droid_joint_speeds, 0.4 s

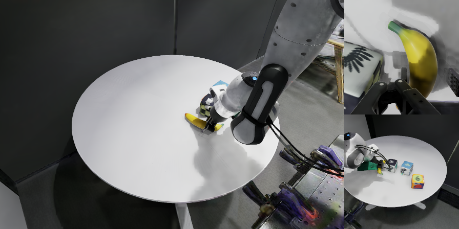R joints 2 51 -5 -127 -11 200 -17, 578 -5 24, 37 0 -93, -44 88 -18, 56. Camera 228 491 671, 54 -46 -70, -63 -77 2

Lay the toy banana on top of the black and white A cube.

[-0.02, 0.00, 0.02, -0.01, 0.05, 0.00, -0.05, 0.33]
